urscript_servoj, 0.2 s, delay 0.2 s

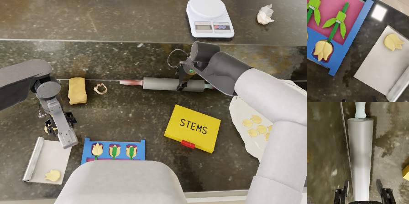R joints 110 28 -130 -63 -133 -21 -48, 620 -197 81, 34 15 -93, -94 8 -33, 57. L joints -119 43 134 -94 -11 -23 -66, 423 226 50, 0 0 -100, -45 89 0, 56. Camera -7 11 846, 56 -11 -82, -6 -99 9
servoj([1.9112, 0.4952, -2.2754, -1.0937, -2.3297, -0.3743, -0.8430]) # right
rq_move(49) # right
servoj([-2.0714, 0.7536, 2.3312, -1.6460, -0.1891, -0.3985, -1.1491]) # left
rq_move(53) # left

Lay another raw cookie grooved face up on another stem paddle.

rq_move(46) # right
servoj([-2.0289, 0.7944, 2.3124, -1.5415, -0.2129, -0.3704, -1.1853]) # left
rq_move(48) # left
